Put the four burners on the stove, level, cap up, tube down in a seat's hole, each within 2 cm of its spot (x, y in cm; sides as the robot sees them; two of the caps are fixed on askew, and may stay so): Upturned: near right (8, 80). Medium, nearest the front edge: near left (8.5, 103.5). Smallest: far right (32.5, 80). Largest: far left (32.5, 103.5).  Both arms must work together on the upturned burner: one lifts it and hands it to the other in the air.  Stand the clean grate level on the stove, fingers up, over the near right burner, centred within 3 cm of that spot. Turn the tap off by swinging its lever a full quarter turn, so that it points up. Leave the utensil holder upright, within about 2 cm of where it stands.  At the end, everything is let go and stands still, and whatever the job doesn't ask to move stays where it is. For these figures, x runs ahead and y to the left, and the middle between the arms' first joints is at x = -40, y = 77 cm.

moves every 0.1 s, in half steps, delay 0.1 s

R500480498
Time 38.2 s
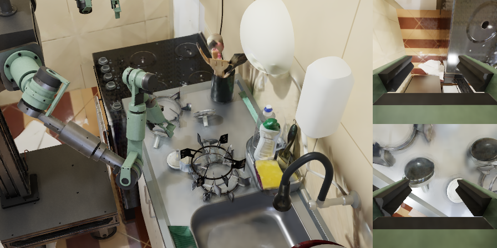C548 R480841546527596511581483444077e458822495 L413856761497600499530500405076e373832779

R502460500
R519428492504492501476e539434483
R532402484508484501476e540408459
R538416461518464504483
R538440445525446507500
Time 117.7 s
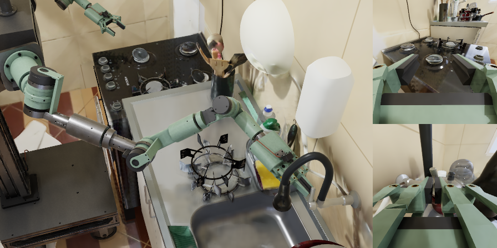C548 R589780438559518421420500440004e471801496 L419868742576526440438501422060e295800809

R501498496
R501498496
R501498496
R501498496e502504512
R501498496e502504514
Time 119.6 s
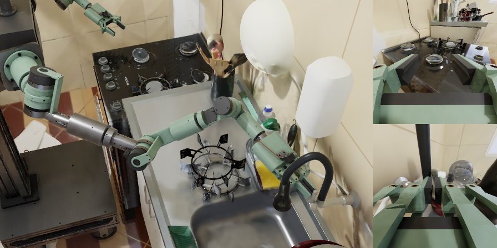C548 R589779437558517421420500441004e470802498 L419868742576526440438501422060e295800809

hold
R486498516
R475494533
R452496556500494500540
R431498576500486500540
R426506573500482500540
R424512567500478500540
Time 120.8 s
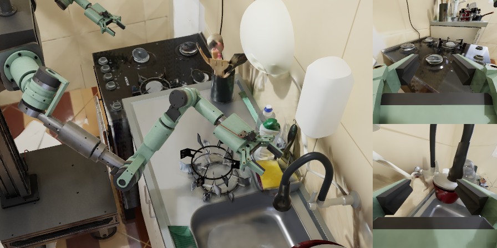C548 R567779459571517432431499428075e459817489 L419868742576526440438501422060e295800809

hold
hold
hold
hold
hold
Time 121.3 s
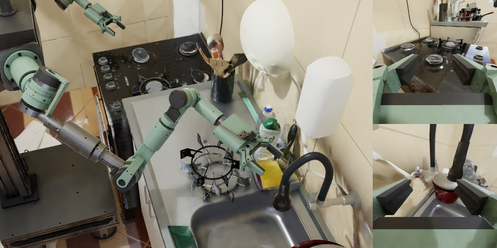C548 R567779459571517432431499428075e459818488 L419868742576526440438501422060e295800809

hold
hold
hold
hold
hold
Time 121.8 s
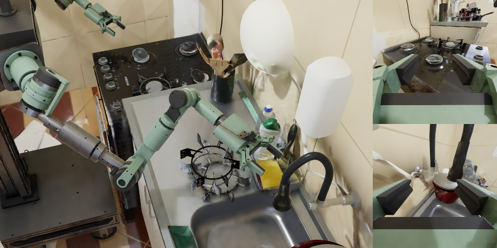C548 R567779459571517432431499428075e459818488 L419868742576526440438501422060e295800809

hold
hold
hold
hold
hold
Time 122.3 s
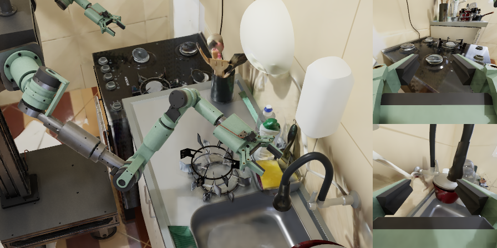C548 R567779459571517432431499428075e459818488 L419868742576526440438501422060e295800809

done
